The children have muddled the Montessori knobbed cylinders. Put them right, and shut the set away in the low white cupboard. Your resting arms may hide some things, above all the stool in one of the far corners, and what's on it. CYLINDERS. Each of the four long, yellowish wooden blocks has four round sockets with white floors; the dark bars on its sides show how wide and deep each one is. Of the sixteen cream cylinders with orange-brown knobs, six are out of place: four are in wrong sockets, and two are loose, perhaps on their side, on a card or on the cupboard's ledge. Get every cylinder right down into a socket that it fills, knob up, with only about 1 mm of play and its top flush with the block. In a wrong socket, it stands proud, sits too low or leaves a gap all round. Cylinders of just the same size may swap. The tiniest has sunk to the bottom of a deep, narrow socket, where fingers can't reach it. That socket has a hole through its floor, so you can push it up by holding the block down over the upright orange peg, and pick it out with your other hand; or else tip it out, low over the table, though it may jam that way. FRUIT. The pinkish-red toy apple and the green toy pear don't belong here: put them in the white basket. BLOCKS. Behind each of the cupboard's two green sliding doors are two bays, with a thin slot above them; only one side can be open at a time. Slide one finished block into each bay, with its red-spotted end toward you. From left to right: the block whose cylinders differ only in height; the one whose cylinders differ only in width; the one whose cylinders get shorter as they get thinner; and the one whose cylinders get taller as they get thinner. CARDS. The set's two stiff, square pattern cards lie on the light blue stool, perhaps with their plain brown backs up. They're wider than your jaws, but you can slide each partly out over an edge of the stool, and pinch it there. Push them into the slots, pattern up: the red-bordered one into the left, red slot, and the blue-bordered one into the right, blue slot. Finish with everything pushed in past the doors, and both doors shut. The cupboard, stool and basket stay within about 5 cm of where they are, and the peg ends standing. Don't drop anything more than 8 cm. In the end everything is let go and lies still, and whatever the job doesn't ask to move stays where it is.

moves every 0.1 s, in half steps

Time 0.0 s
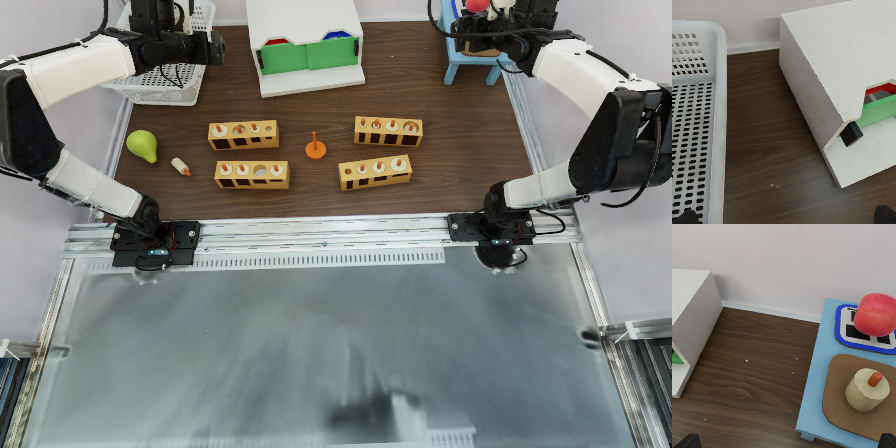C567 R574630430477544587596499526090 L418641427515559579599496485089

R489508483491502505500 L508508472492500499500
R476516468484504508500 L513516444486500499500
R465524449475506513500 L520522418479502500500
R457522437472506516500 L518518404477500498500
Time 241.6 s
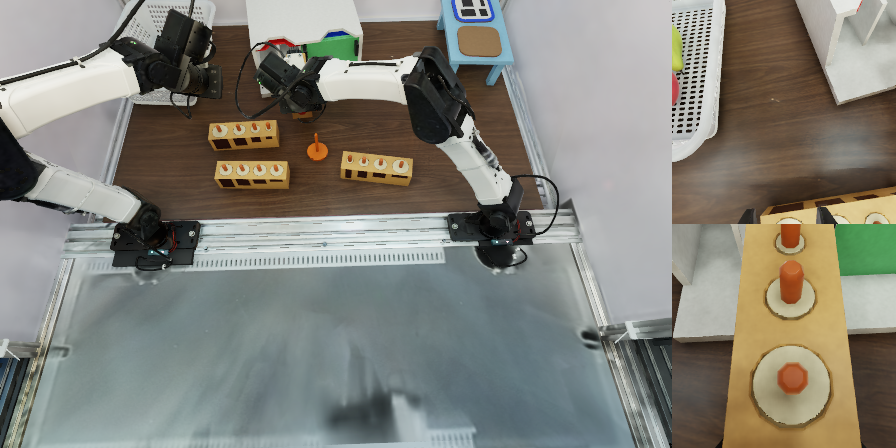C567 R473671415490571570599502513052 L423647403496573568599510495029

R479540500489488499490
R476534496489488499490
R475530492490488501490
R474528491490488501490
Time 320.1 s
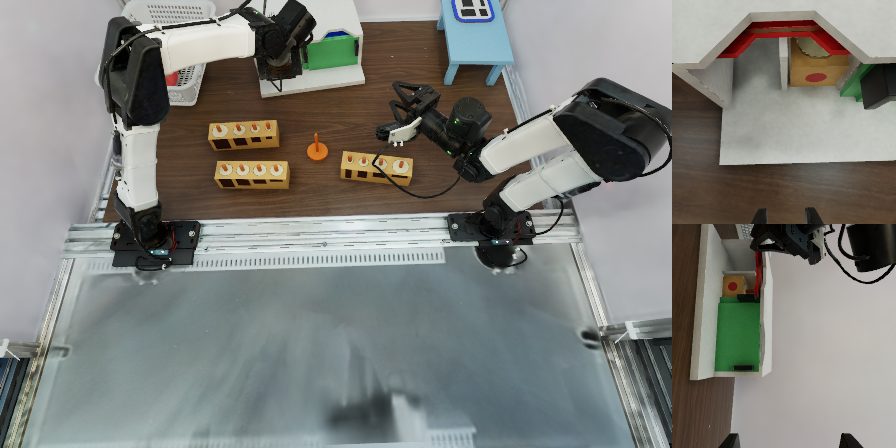C567 R529644395435502576499400502050 L460660428487578561598502519017

L500508500
L500506500
hold
hold
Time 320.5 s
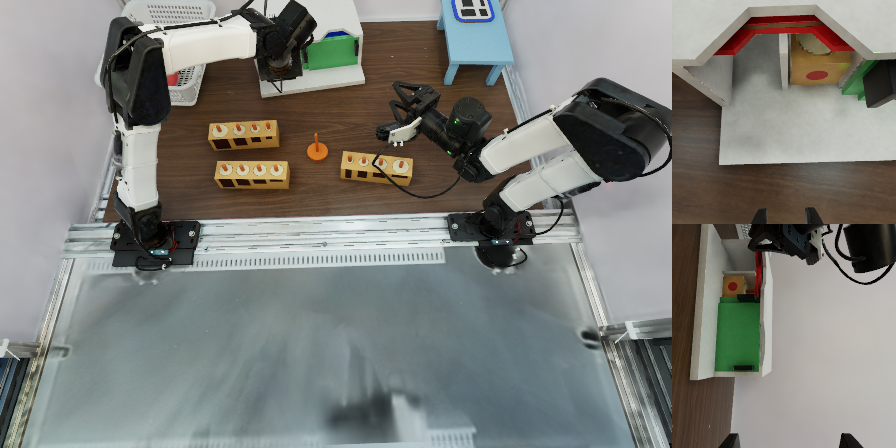C567 R529644395435502576499400502050 L460661428487578561598502519017

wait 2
L495500491494510502500
L490500485487520506500
L482498476478534508500
L473494465472542510500
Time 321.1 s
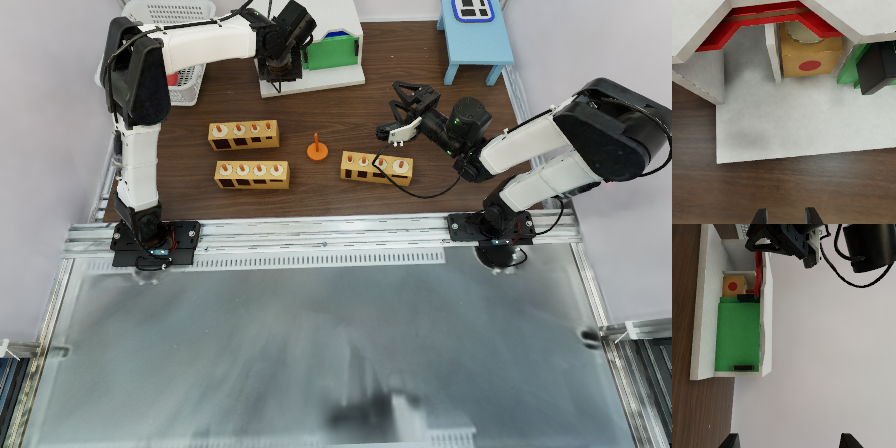C567 R529644395435502576499400502050 L460663427489581558599506510017

L464490460469548510500
L461478454471552509500
L465474451473556505500
L468476449471558503500
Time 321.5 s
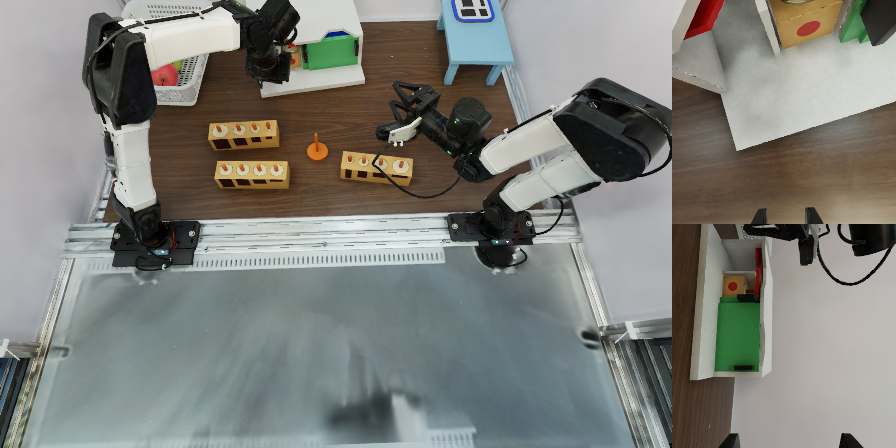C567 R529644395435502576499400502050 L455662423496588548599511488017

L469482448473560502506
L468486446473562499506
L468490443475564498519
L470488442476564494515
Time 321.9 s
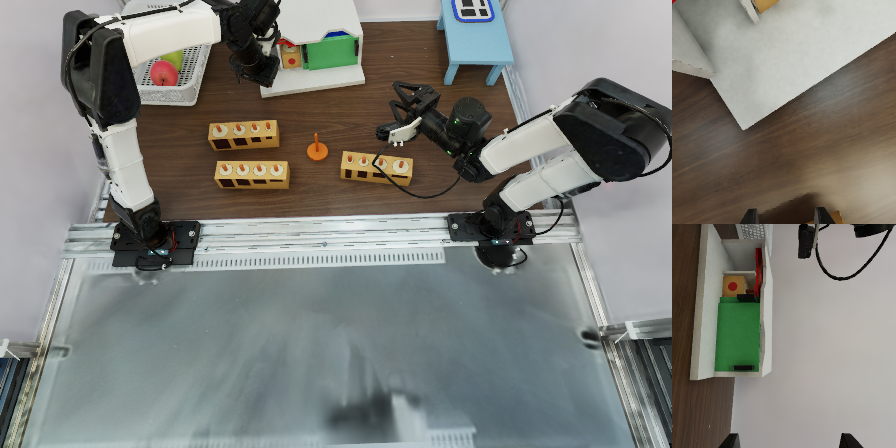C567 R529644395435502576499400502050 L450662419506593536592509462032

L472486442478564490526
L473486439481564487516
L473486439483566483527
L474488438486566480517
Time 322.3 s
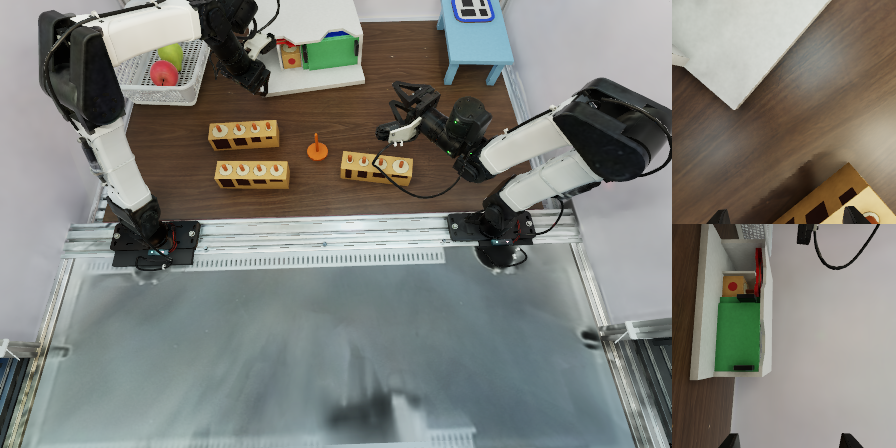C567 R529644395435502576499400502050 L444661413517595525579502439063

L475488440489566478518
L477490438491566474508
L479492437496566470505
L480492436499564467500
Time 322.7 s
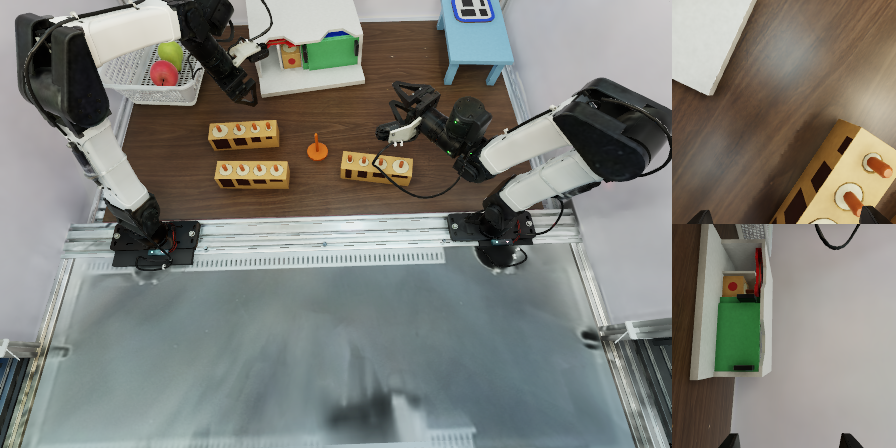C567 R529644395435502576499400502050 L439662409528595515562494422075

L482494435505562462500
L485494439509560458500
L485498442515558453500
L490496448520554452500
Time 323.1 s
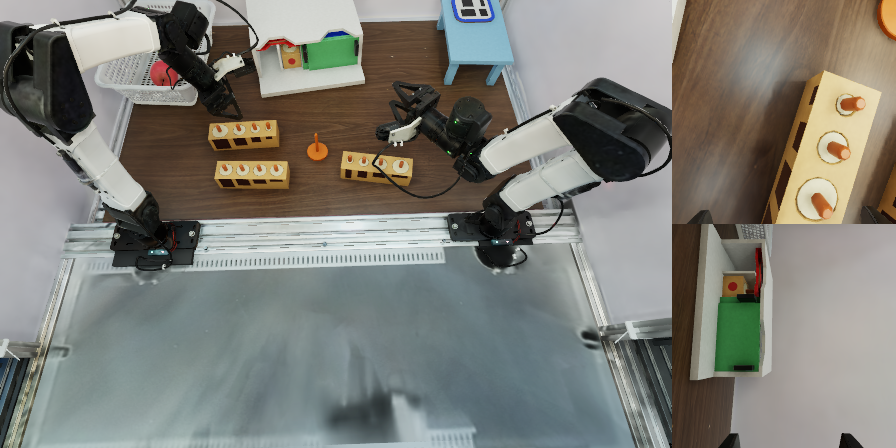C567 R529644395435502576499400502050 L432665400544590505538486409075

L501492460519544461500
L506488466520538462500
L510486471522532464500
L504488468519528466500
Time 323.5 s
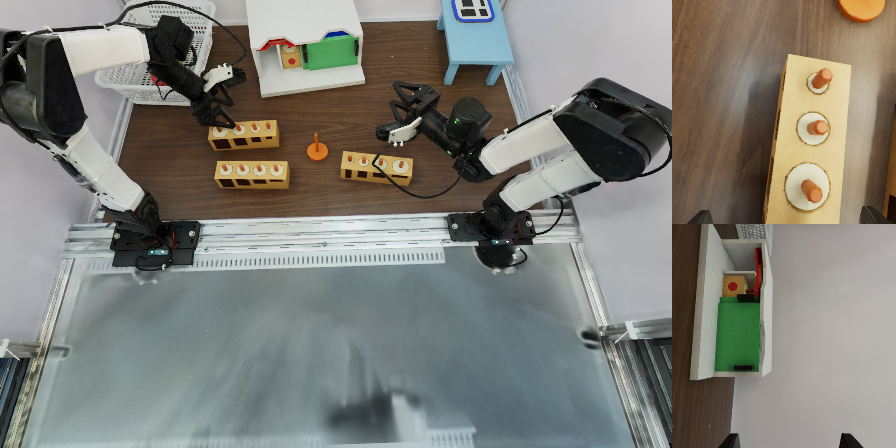C567 R529644395435502576499400502050 L430668396555583503522489403075

L504488471516522469500
L509482477515520472500
L509484477514516473500
L505486475514516473500
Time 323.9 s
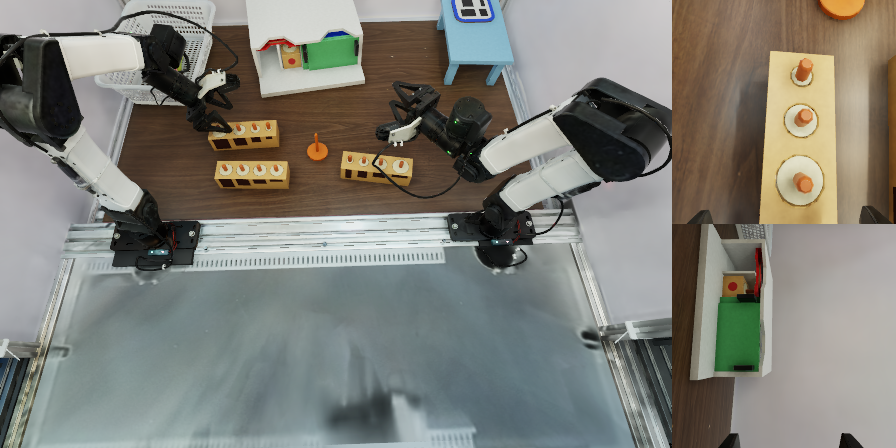C567 R529644395435502576499400502050 L429668395561579504514493401075

L504488473514514473500
L505486475511512475500
L509482479509510479500
L514478483506508482500
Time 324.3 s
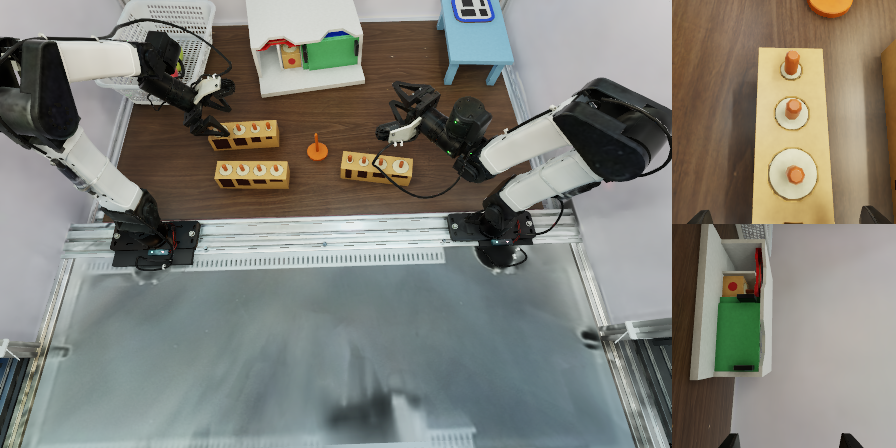C567 R529644395435502576499400502050 L428669393565576504510497401075

L513478484504506483500
L511480483501504483500
L511480483501504483500
L510482484501502486500
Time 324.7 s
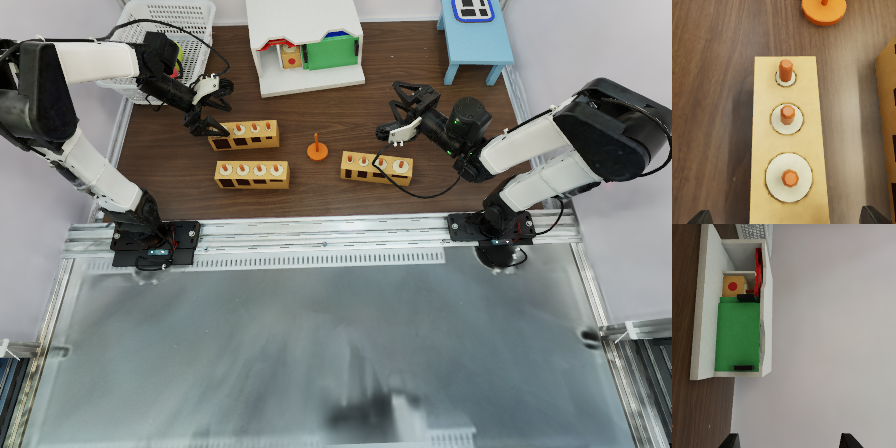C567 R529644395435502576499400502050 L428668393567574504509498400075

L509488489499502490500
L506494495498502494500
hold
hold
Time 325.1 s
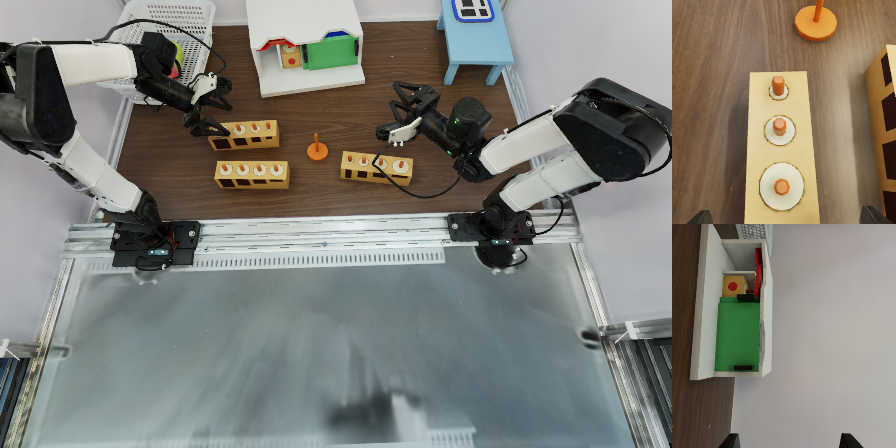C567 R529644395435502576499400502050 L429666391570571504507499400075

L499504498
L497504500
L497504500
L498504501
L498504501
L500504503
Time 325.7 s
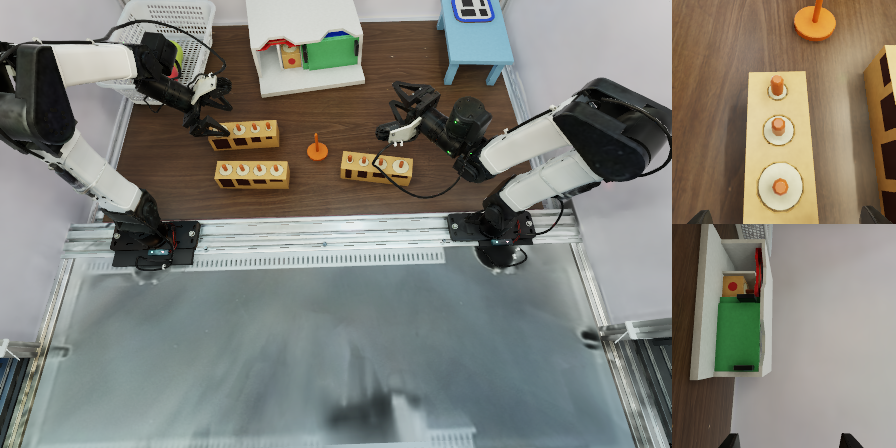C567 R529644395435502576499400502050 L429666391571571504507498400075

hold
hold
L500498503
L498498504
L500498503
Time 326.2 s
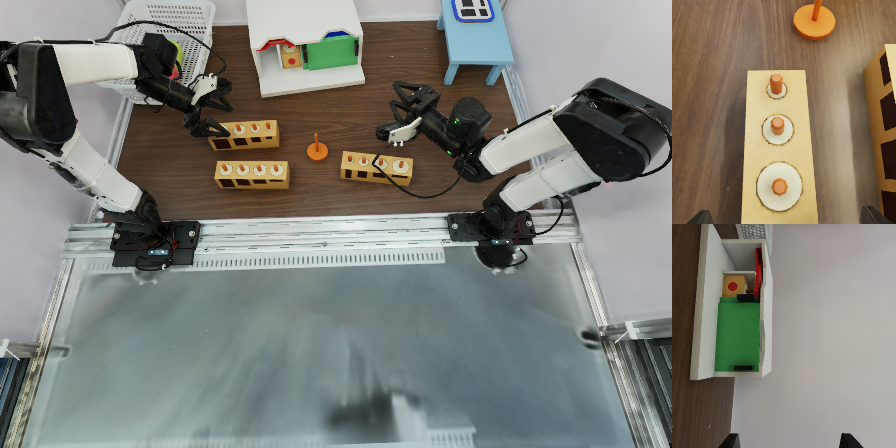C567 R529644395435502576499400502050 L429667391570571503507497400075

L500498503
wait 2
L497522503
L494542505
L494542502
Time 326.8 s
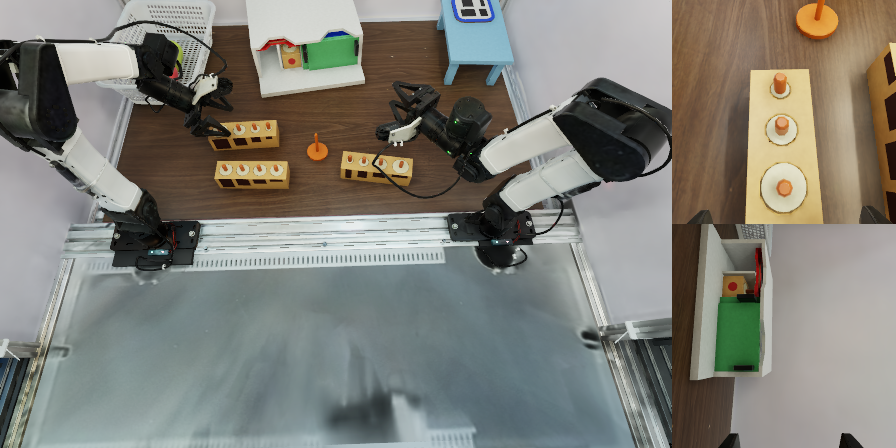C567 R529644395435502576499400502050 L429668392570571503507497400075

L494552500
L495552494
L495554494
L495548494
